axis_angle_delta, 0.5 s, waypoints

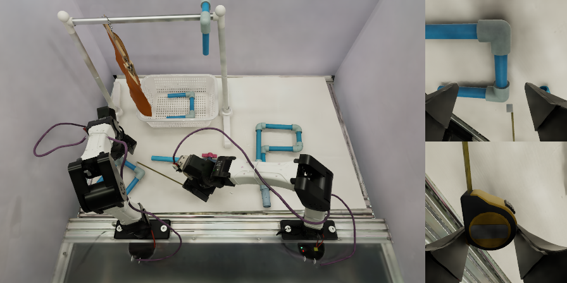R 133 82 76, 17 37 -91, 89 -46 -2, 54. L 254 411 82, 8 27 -96, 84 -54 -9, 86. Camera -164 49 967, 49 0 -87, 0 -100 0

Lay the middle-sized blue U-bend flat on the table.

right position: 3.1 8.5 -3.0; rotation: 0.16 -0.38 -0.91 5.1; gripper: 3.0
left position: 1.2 -0.8 0.5; rotation: -0.80 -0.60 0.00 4.6; gripper: 8.6
